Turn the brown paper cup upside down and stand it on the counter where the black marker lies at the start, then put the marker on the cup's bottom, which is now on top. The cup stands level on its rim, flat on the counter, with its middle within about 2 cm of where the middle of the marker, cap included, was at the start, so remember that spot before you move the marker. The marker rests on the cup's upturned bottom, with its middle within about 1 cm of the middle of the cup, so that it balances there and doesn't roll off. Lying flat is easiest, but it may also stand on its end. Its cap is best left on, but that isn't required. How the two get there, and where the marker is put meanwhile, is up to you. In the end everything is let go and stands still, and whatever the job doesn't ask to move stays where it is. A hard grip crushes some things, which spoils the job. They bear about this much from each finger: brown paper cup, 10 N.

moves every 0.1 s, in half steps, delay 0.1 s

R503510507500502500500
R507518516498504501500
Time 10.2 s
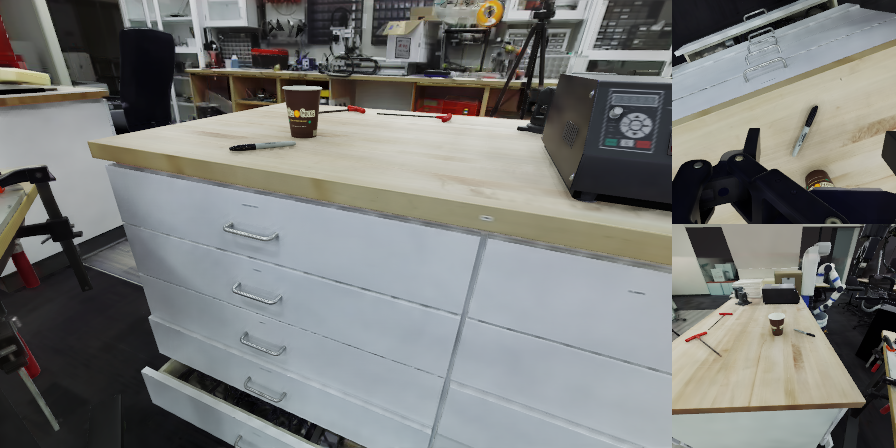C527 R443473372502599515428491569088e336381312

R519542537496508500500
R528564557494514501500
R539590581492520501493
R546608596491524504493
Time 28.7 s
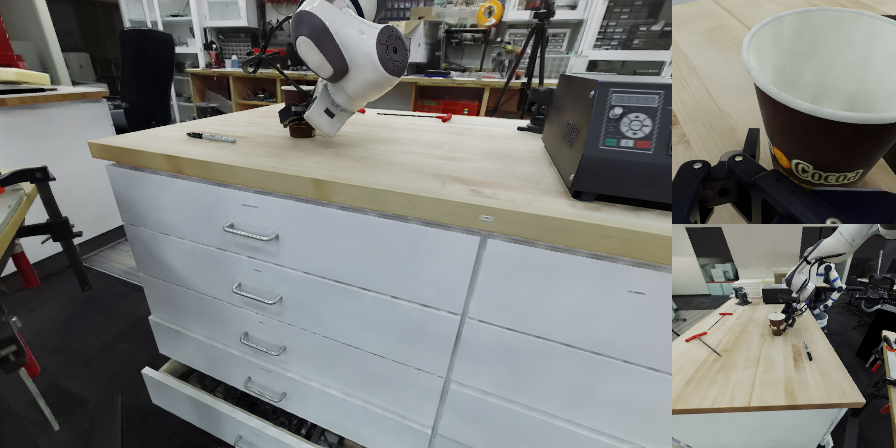C527 R479535450452543577585500553088e429427360

R497498499501500502487
hold
hold
hold
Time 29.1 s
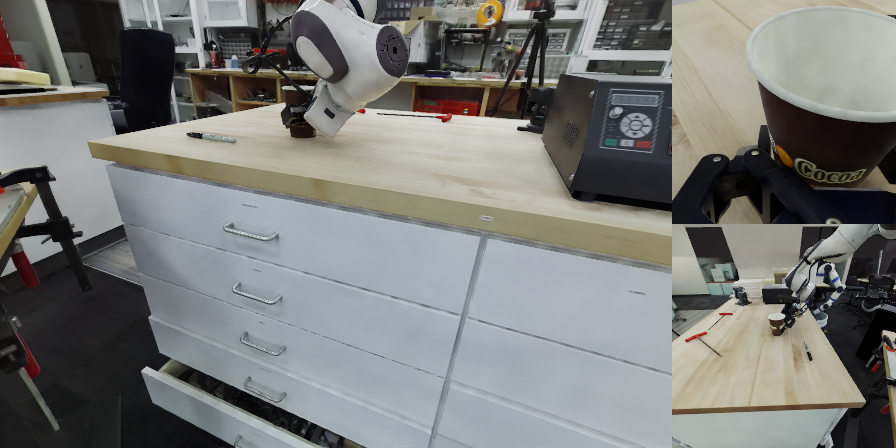C527 R479535450452543577585500553073e429427360

R499492498
R499488498
R499478498
R501466497
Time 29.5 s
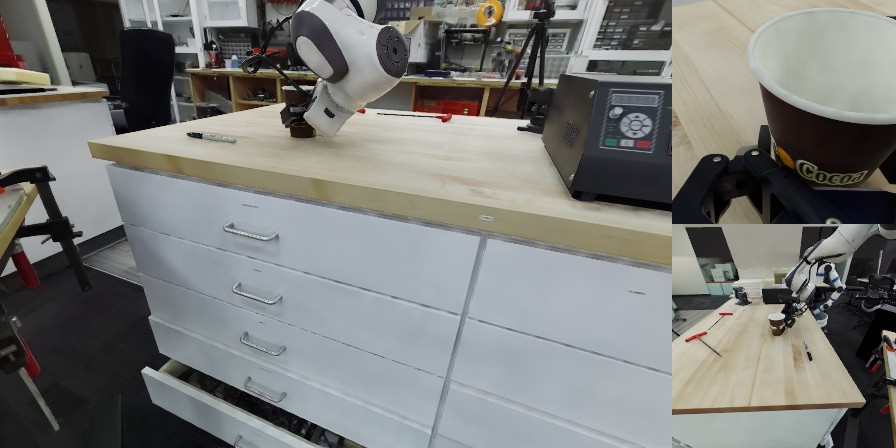C527 R478535450451542577584500554073e429427360

R501456497
R501448497
R498452496
R496458495
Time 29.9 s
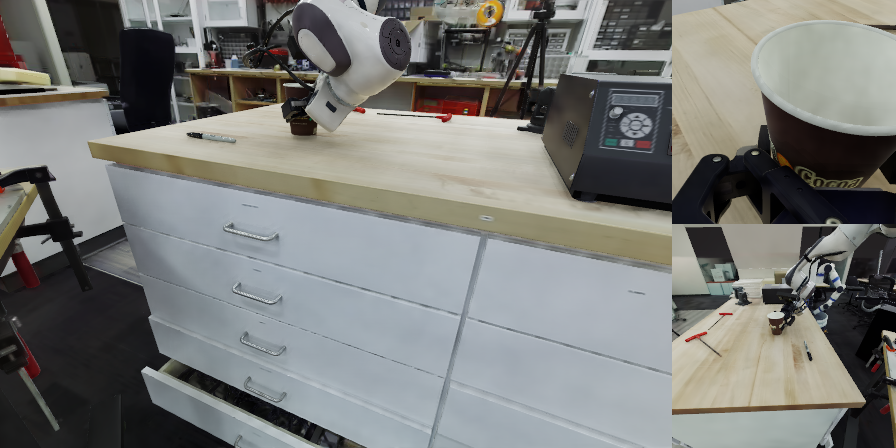C527 R479531451451542577584500554073e429426359

R492472493
R490482492
R487488491
R487488491
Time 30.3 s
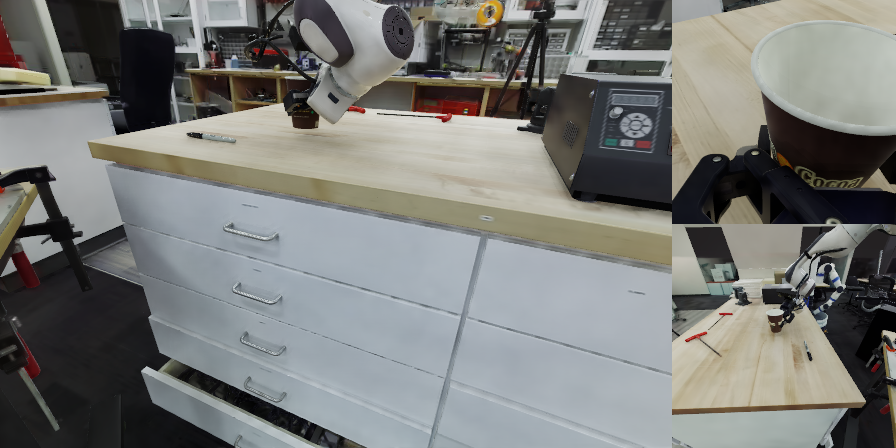C527 R480528451452541577585499553073e428424359

R490488492
R493490494
R496492495
R499498498
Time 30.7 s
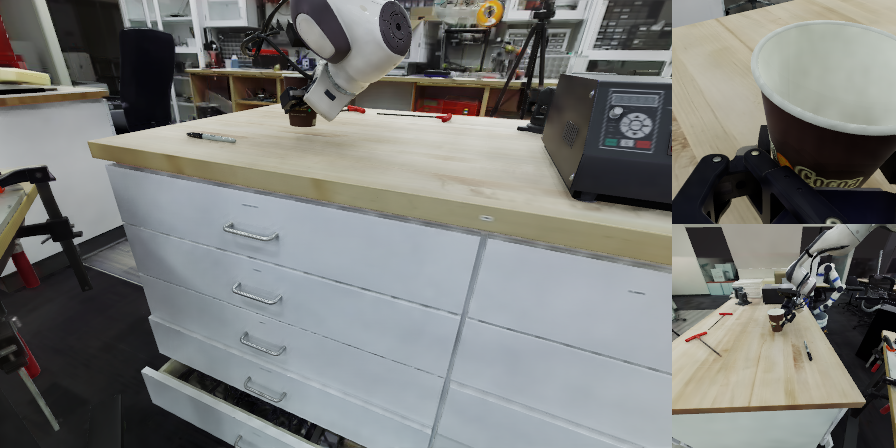C527 R478526450451542577585500553073e427422359

hold
R503506501
R503506503
R505506502
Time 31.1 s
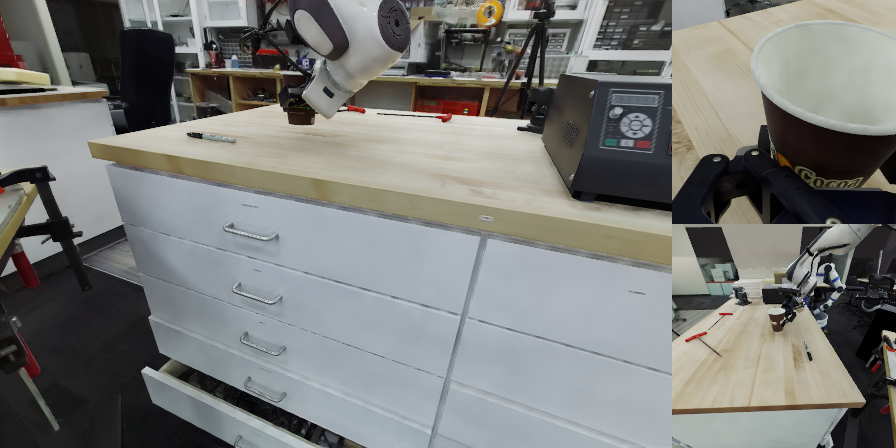C527 R478526450451542577585501553073e427421358

R505506502
R505506502
R504506498496500495500
R500504496490498493500
R496502486481496487500
R491496480469494481500
R487488471456490472500
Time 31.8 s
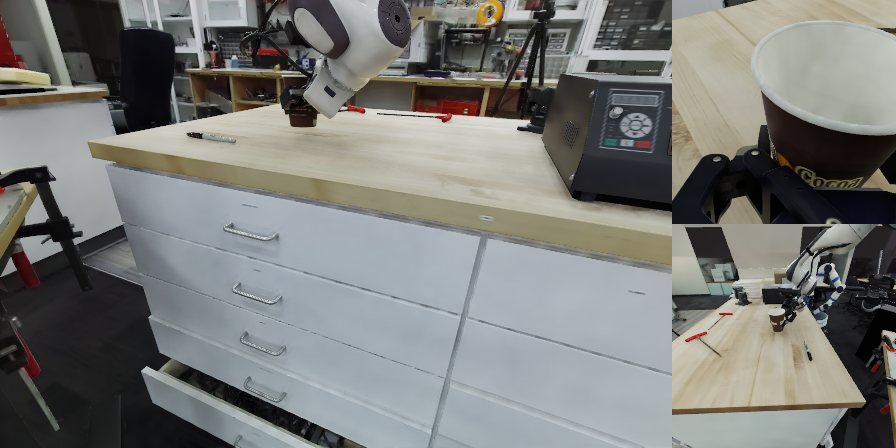C527 R479527449453546575585500553073e426420359

R483482464447490465500
R481480458442488460500
R479480454442488458500
R478486453441490457500
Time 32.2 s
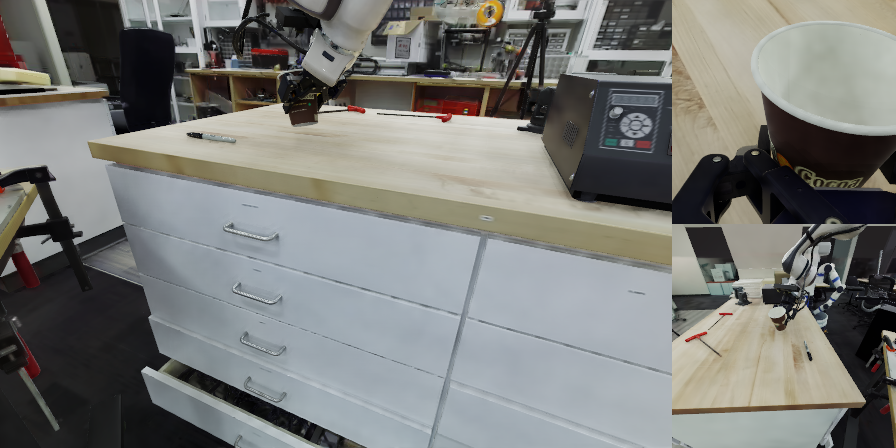C527 R479527445459570558582500558073e418411363

R481492449443490456500
R480498447443490458500
R482500447445490457500
R485504448447490456500
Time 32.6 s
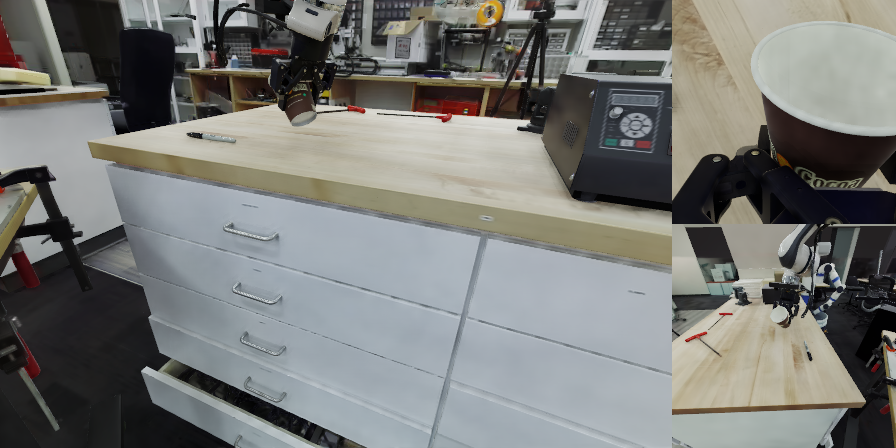C527 R477526439475591532578500562073e406402368

R486506449446490454500
R487510451448488453500
R487512453448488453500
R489518457453490455500
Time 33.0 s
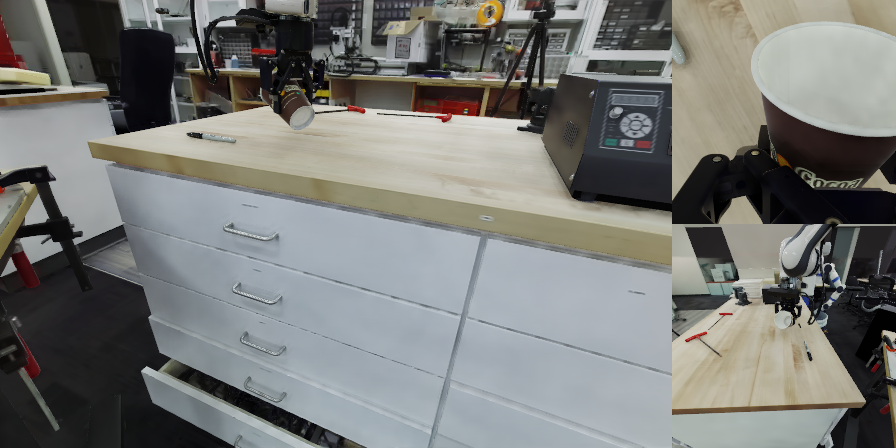C527 R476528433496600504575500566073e396398373

R491520460457490458500
R495524469465492467500
R502530475472492473500
R509532485484494483500
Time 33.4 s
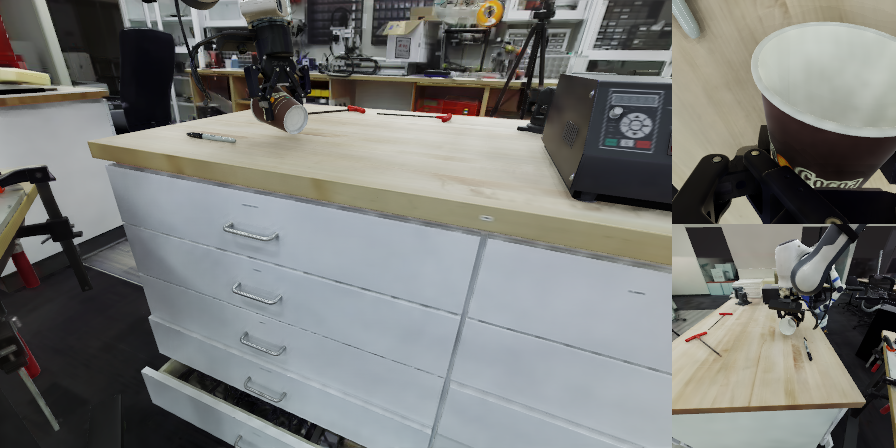C527 R474531428516597483572500569073e388398379

R515532489491496489500
R516524493495498494500
R517516494496498495500
R514508498496498495500
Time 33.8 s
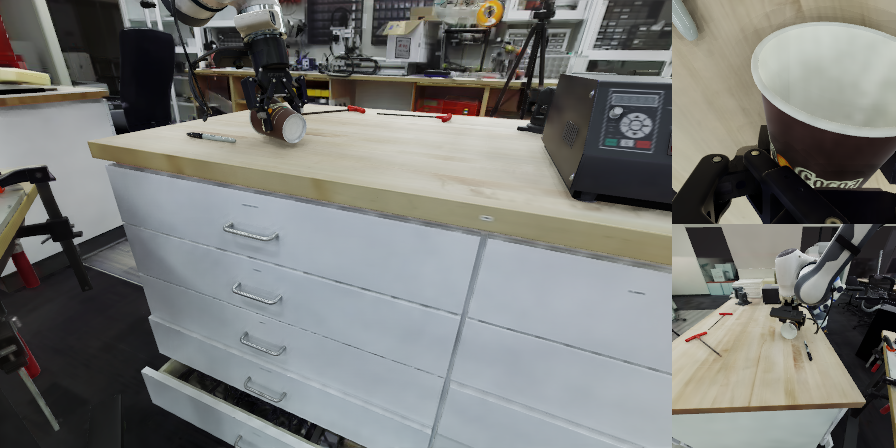C527 R473536426520596479572500570073e387401383

R512502503
R511500504497496497515
R511498504497496497515
R511498504497496497513
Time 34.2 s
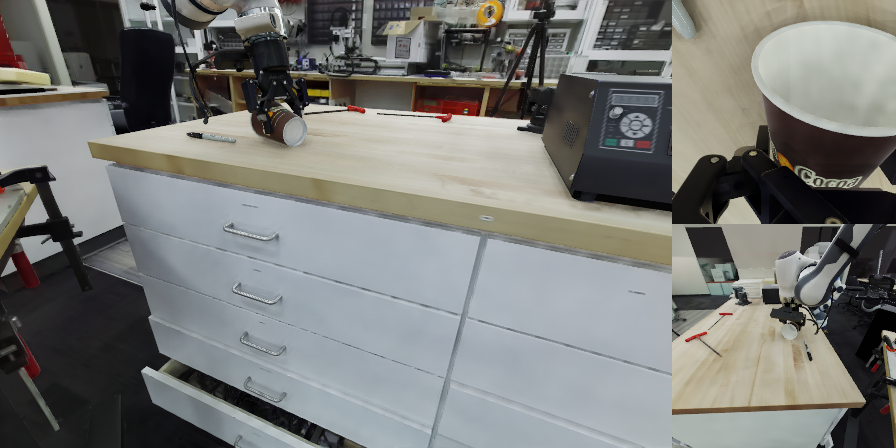C527 R474537425520596478572500569080e387401383

R511498504497496497500
R510498507503496503500
R506496508511498510500
R501492508528498529500
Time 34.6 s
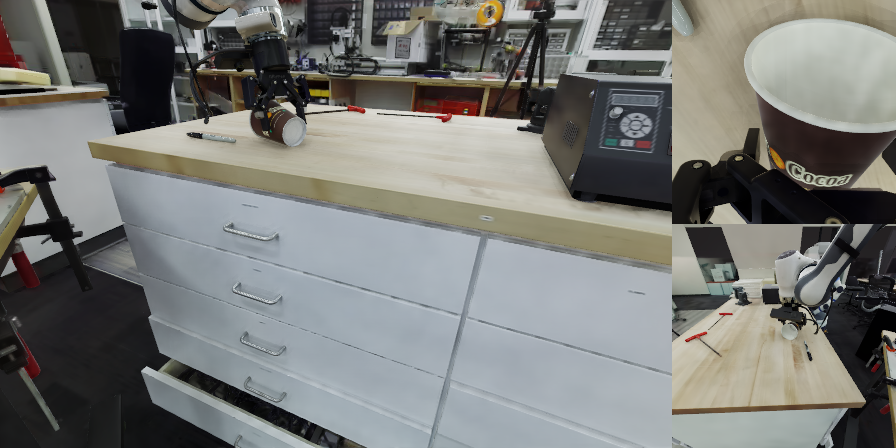C527 R474536426521595479572500570088e388401383

R496488511545498545500
R496476511559496557500
R495462509566496562500
R490454511569496565500
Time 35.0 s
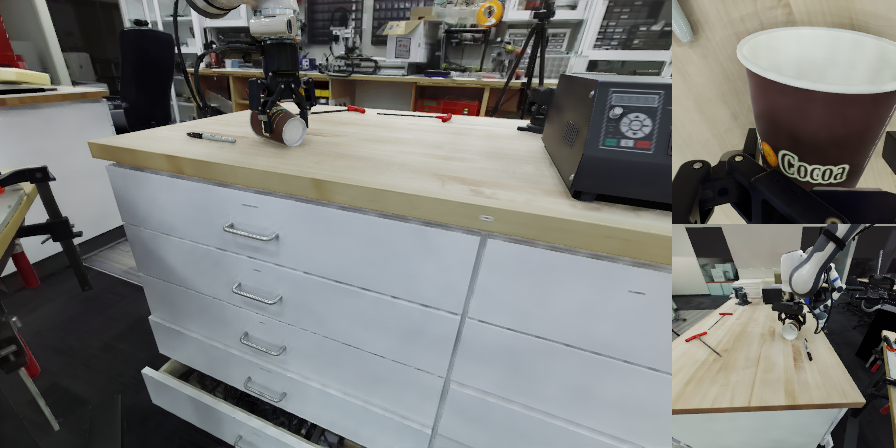C527 R474538427502600497573501569088e395400376

R482452519569494565500
R479456527570494563500
R480460533569494561500
R487472534557496549500
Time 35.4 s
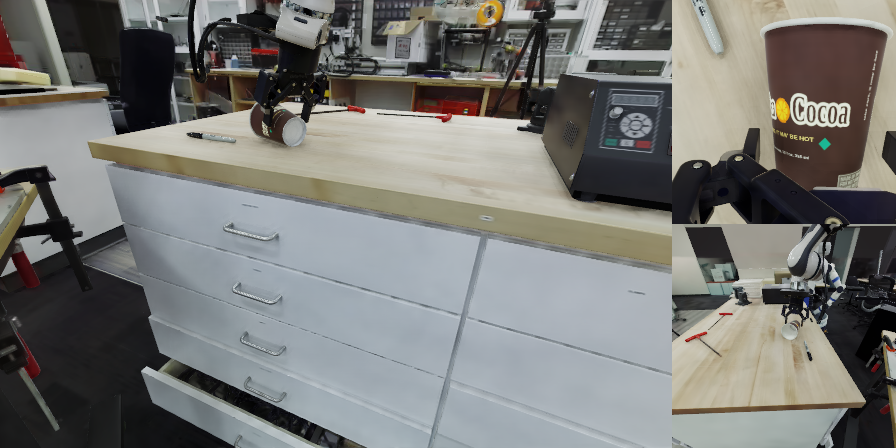C527 R473532425471591528572502569088e407400364

R493482534546496538500
R497490532530496523500
R497490532522496514500
R496488530517496508500
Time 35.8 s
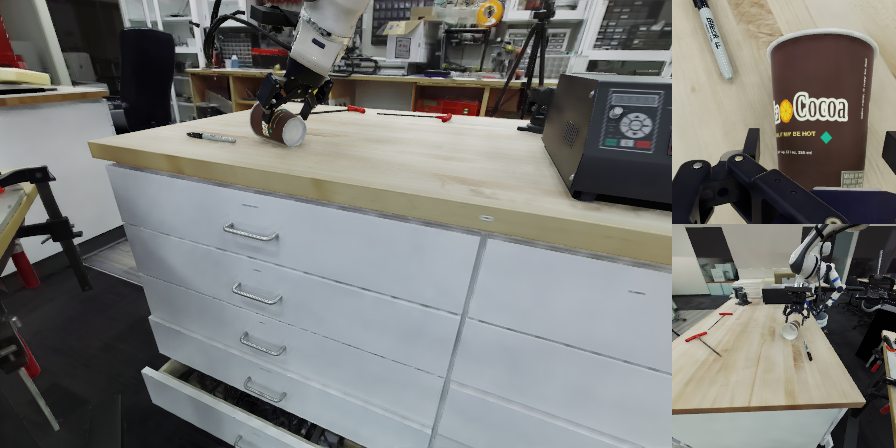C527 R472531426455578543572503569088e415404359

R496484526513498505500
R497484521511498504500
R499484516511498504500
R499488512510500502500
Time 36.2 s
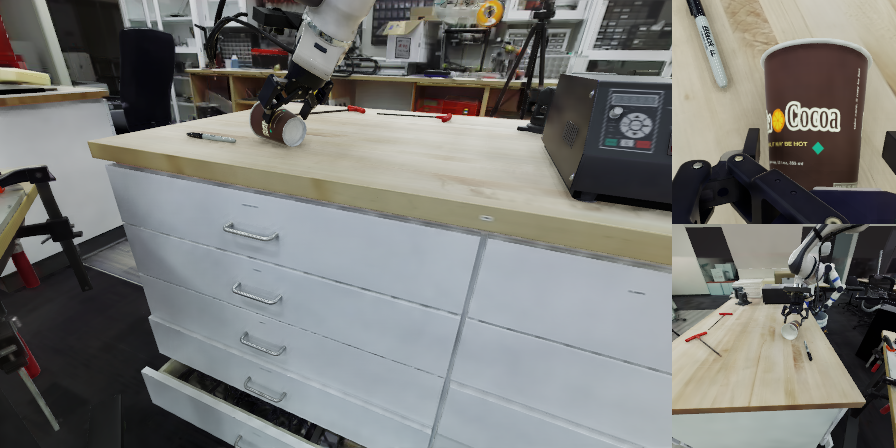C527 R472530429454577545571502570088e416406359

R501494506508500503500
hold
hold
hold
